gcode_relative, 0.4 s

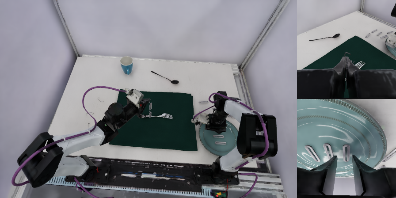R 238 -353 30, -4 0 -100, 100 -9 -4, 32. L 293 32 218, 73 -68 -2, -68 -73 0, 1. Camera -162 28 930, 55 0 -84, 1 -100 1

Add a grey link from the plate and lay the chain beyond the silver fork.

T1 G91 G1 X0.0 Y-0.4 Z-6.8 A0.0 B0.0 C0.0 S32.6
T2 G91 G1 X0.0 Y0.0 Z0.0 A0.0 B0.0 C0.0 S0.0
